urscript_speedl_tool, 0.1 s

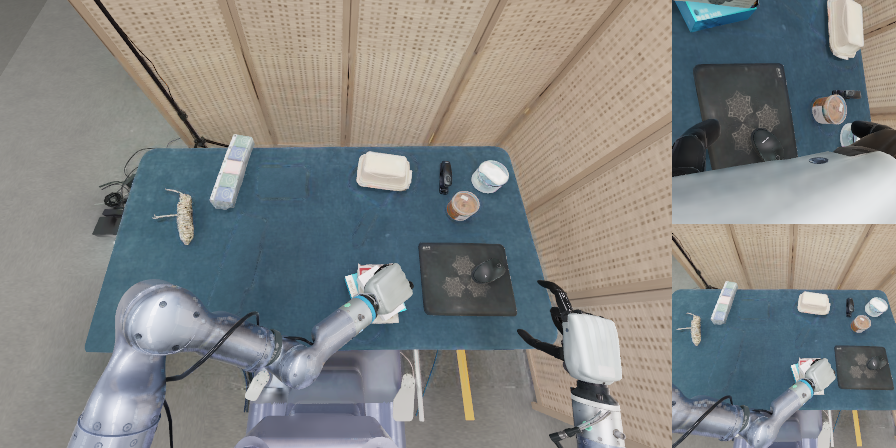R 393 560 34, -32 74 59, 17 -57 81, 100, tips -1 71 139, -8 158 142, -18 87 88, -34 86 78, -50 86 70. L 120 679 79, 1 100 0, 85 -1 52, 90, tips -8 77 134, 1 153 141, 15 84 91, 30 86 77, 46 87 67. Camera 856, 0 93 36, 100 0 0

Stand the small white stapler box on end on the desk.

speedl(in_tool([0.000, 0.000, 0.000, 0.00, 0.00, 0.00]), a=5) # right
rq_move(0) # right
set_thumb([0.000, 0.000, 0.000]) # right
set_index([0.000, 0.000, 0.000]) # right
set_middle([0.000, 0.000, 0.000]) # right
set_ring([0.000, 0.000, 0.000]) # right
set_little([0.000, 0.000, 0.000]) # right
speedl(in_tool([0.001, 0.009, -0.006, 0.00, 0.00, 0.00]), a=5) # left
rq_move(28) # left
set_thumb([0.000, 0.000, 0.000]) # left
set_index([0.000, 0.000, 0.000]) # left
set_middle([0.000, 0.000, 0.000]) # left
set_ring([0.000, 0.000, 0.000]) # left
set_little([0.000, 0.000, 0.000]) # left
